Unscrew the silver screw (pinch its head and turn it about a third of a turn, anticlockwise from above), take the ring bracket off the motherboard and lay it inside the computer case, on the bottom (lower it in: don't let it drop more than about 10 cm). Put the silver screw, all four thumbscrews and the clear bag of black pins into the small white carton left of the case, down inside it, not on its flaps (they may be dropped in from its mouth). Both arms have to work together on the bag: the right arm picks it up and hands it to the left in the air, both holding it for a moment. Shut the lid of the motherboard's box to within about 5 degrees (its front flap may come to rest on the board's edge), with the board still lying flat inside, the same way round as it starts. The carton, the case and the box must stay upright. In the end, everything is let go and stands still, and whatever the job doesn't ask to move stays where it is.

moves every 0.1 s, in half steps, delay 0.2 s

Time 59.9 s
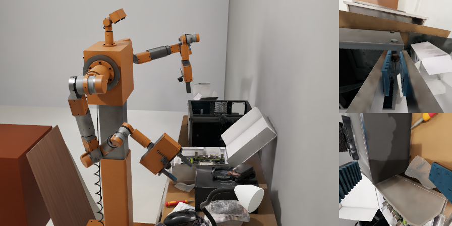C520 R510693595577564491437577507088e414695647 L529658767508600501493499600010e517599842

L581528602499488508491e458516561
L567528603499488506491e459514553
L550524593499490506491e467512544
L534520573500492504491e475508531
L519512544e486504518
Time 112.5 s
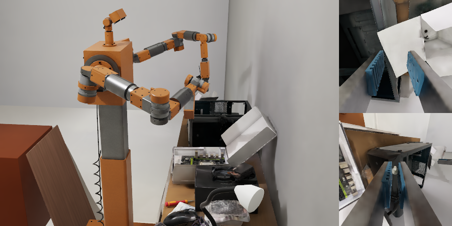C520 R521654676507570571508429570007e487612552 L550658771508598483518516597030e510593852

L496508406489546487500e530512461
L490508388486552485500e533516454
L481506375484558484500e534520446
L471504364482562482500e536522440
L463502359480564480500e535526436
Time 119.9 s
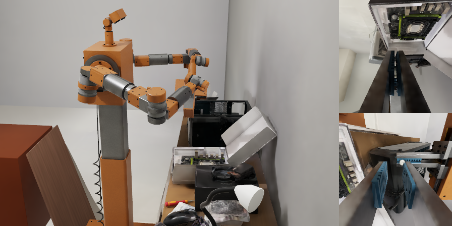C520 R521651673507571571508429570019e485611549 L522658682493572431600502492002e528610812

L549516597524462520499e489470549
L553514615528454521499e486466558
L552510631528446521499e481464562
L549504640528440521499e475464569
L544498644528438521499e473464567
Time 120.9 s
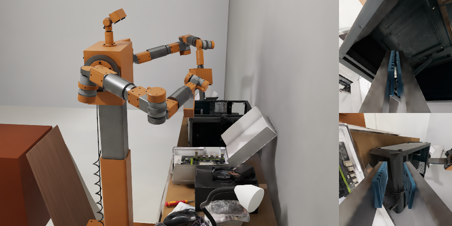C520 R521651673507571571508429570019e485611549 L542661746507596474555518582002e518595840

L503490568511468507499e479488528
L500494538504482504499e488494517
L500498514500494502499e495498509
hold
hold
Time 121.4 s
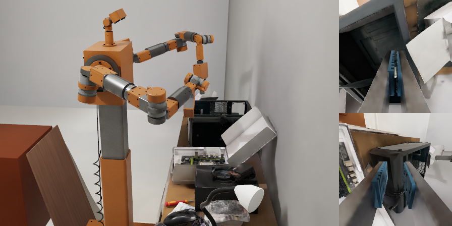C520 R521651673507571571508429570019e485611549 L543659761507598483532514594002e513592849

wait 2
L530516569509468505499e484506522
L562550704526412519499e453518565
L550556736527402523499e443522572
L515528623513450511499e468514540
L501506524502490502499
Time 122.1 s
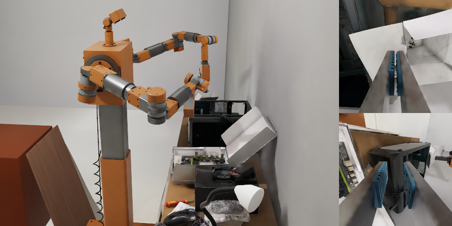C520 R521651673507571571508429570019e485611549 L551666795501600500484501599002e508594855

hold
hold
hold
L500510500
L500520498
L500526498
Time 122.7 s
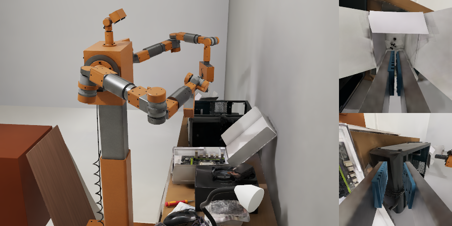C520 R521651673507571571508429570019e485611549 L552667797500600500479500598002e505596859

L500526500
L498526500
L498526500
L500526498
L500526498
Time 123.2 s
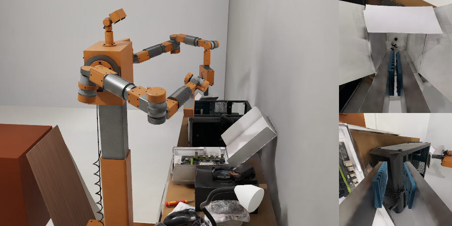C520 R521651673507571571508429570019e485611549 L552674797501600500480500598002e505598859

L500516500500500500529
L498504500500500500529
L498500500500500500521
L500500500500500500509
hold
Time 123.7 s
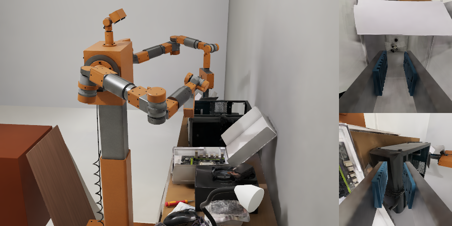C520 R521651673507571571508429570019e485611549 L552677796501600500480500598030e505600859

hold
hold
L504490502
L510478503
L508484501
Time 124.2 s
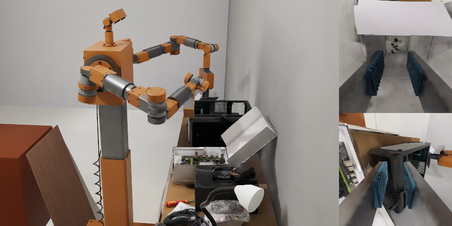C520 R521651673507571571508429570019e485611549 L551677797500600500480500598030e505600859

L508484501
L510478501
L506484501
L508484501
L510478503
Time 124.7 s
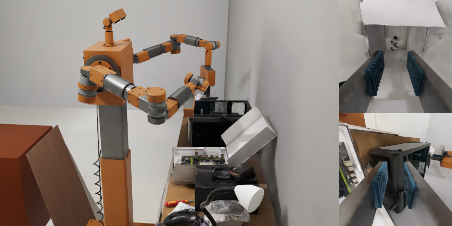C520 R521651673507571571508429570019e485610549 L554672797500600500479500598030e506598858

L508484499
L508484499
L508476501
L506482501
L504494500
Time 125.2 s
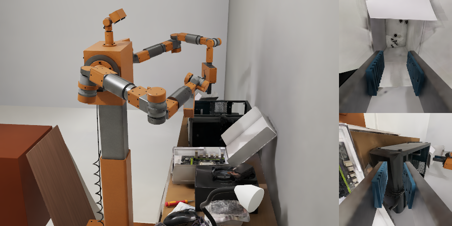C520 R521651673507571571508429570019e485610549 L556667798500600500479500598030e506596858

hold
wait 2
R511528491490500501500e507500509
R540596459466500502500e525502527
R563666415440498504500e542504550
R570696370422498508500e549504565
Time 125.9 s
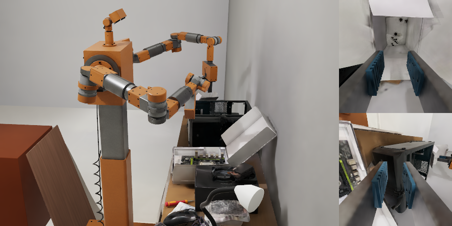C520 R525660668507578562509438578019e487611553 L556666798500600500480500598030e506595857

R562678344416498509500e550504571
R546628352425498510500e543502566
R528570402452498507500e527502545
R510524465482498502500e510500517
R501504494
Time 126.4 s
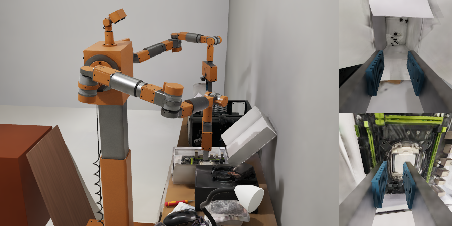C520 R539699633499600501509499600019e497611566 L556666798500600500480500598030e506595857

hold
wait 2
R500510500
R500522498
R500526498
R500526498
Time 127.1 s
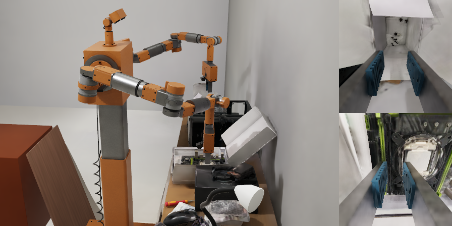C520 R539701632500600500509500600019e498612568 L556666798500600500480500598030e506595857

R500524498
R500522498
R500522500
R500520500
R498512500
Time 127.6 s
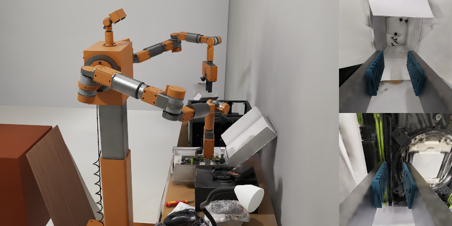C520 R540707632500600500509500600019e498615568 L556666798500600500480500598030e506595857

R498504500500500500481
R500500500500500500481
R500500500500500500490
R500500500500500500492
R500500500500500500492
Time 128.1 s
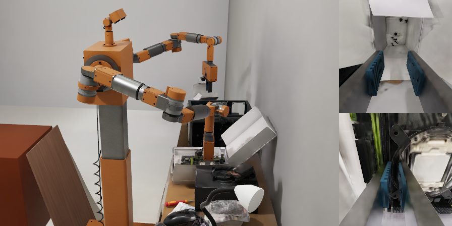C520 R540709632500600500509500600009e498616568 L556666798500600500480500598030e506595857

R500500500500500500492
R500488500
R500476500
R500484500
R502484500
R500476500
R500470500
R502470500
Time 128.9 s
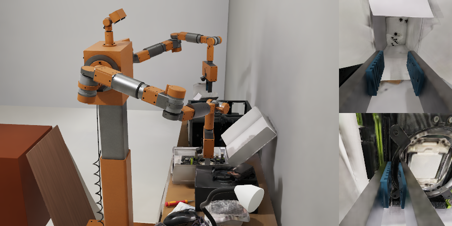C520 R539704632499600500508500600009e498614568 L556666798500600500480500598030e506595857

R502482500
R502496500
hold
hold
hold
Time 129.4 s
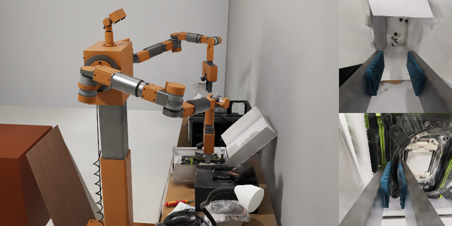C520 R539700632500600500508500600009e497612566 L556666798500600500480500598030e506595857

R494490515510500499492e490500483
R478468541530500497492e473502457
R476460543534500496492e468502449
R488480515516502498492e483500474
R498496502
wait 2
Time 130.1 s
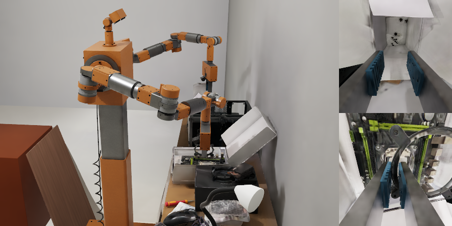C520 R536694639501598518509482598009e493612559 L556666798500600500480500598030e506595857

hold
R493484527510500499492e495500492
R477434587538500494492e484502478
R455370640565502491492e469502459
R437328648574502494492e463502452
R434326616566502495492e465500457
R451378566544502497492e475500471
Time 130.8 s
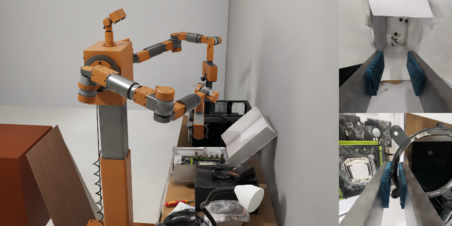C520 R527670665506583555508444583009e489612554 L556666798500600500480500598030e506595857

R478452520516500500492e489500487
R496494502
hold
hold
hold
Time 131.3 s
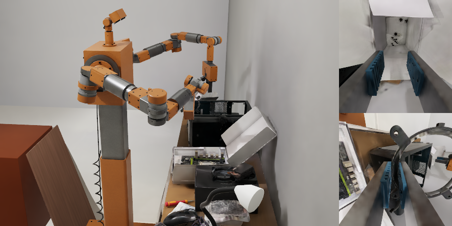C520 R521654673507570571508429570009e485612550 L556666798500600500480500598030e508595855

L498488444491504495500e511496487
L481458323468516485500e530490463
L444430243454524483500e542486443
L434436294463520490500e535488450
L464470411483512496500e514496478
L493494487
L500500500
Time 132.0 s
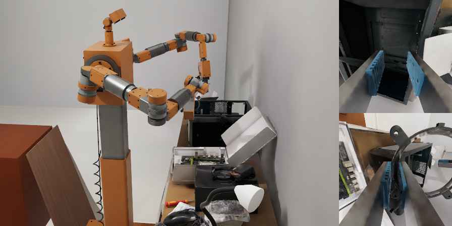C520 R521654673507570571508429570009e485612550 L547654754508596472495528596030e514593847

hold
hold
L495496470494502501500e507502489
L480484393478510498500e526506459
L455464308462518500500e544512425
L420446261450522505500e553518398
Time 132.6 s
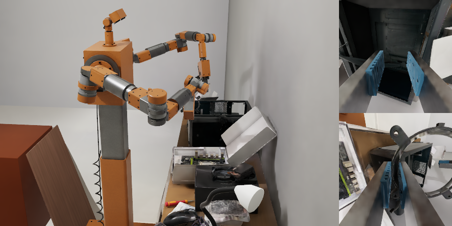C520 R521654673507570571508429570009e485612550 L546652745509593465498536593030e516593842

L396434262449522510500e549522392
L395434306455520513500e538522403
L425454379471514511500e521516437
L467484455490506505500e509508473
L493498493
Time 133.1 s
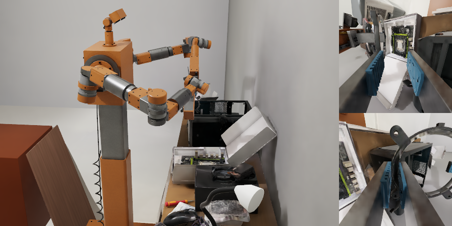C520 R521654673507570571508429570009e485612550 L523637692493572431508570571030e526597822

hold
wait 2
L499506490
L498512482
L499510490
L499510490
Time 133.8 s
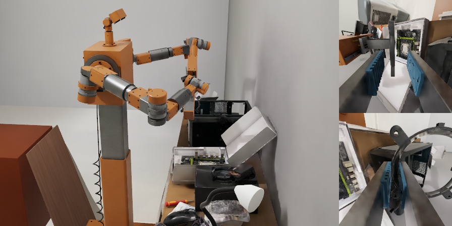C520 R521654673507570571508429570009e485612550 L523638690493571430508570571030e527598819

L498512486
L499510488
L499508488
L497508486
L497510488
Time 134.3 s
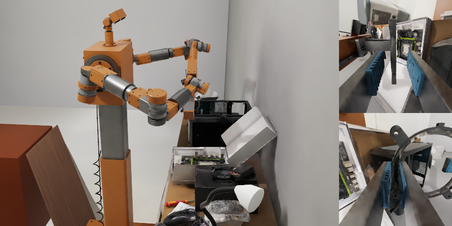C520 R521654673507570571508429570009e485612550 L523640687493571430508570571030e528599816

L499508492
L500502496500500500470
L500500500500500500470
L500500500500500500480
L500500500500500500492
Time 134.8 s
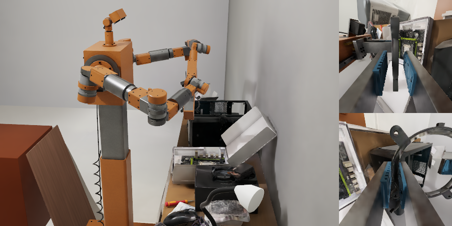C520 R521654673507570571508429570009e485612550 L522641685492571430508570571008e528599814

L500500500500500500494
L500500500500500500494
L500500500500500500494
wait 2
R500500500500500500524
R500500500500500500524
R500500500500500500518
R500500500500500500505
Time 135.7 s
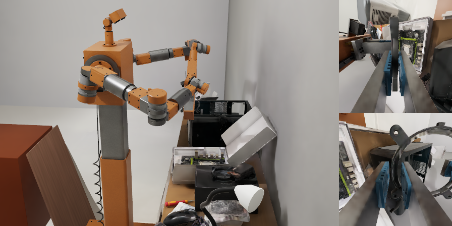C520 R521654673507570571508429570027e485612550 L522641685492571430508570571007e528599814

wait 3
R500496496
R499492492
R499492492
R499494494
R501494494
